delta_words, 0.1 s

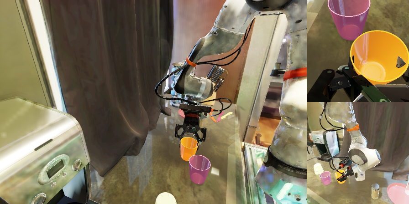R 154 445 534, -21 63 -74, -96 1 27, 71. Camera 502, 0 38 92, 100 1 0

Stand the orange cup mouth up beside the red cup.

R left 2 down 1 near 1 tipnear 1 close 40
